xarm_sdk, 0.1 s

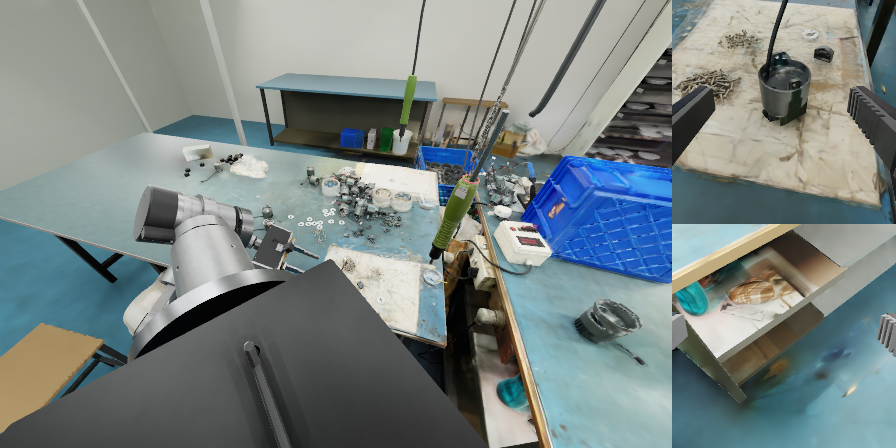R 398 -405 113, 78 -2 -63, -1 -100 1, 92. L 300 459 93, 68 -60 -43, -66 -75 0, 66. Base. Head 57 43. Camera 112 48 677, 41 61 -67, 83 -56 0
right.set_servo_cartesian([398.2, -405.2, 113.4, 179.0, -51.1, 0.1])
right.set_gripper_position(850)
left.set_servo_cartesian([300.4, 459.1, 92.5, 180.0, -64.7, -41.3])
left.set_gripper_position(608)
base.move(0.0, 0.0, 0.0)
head.move(56.7, 43.1)

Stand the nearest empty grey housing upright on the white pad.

right.set_servo_cartesian([398.1, -405.3, 113.2, 179.0, -51.1, 0.1])
left.set_servo_cartesian([292.9, 466.0, 117.8, 180.5, -61.0, -41.9])
left.set_gripper_position(607)
head.move(56.6, 43.0)
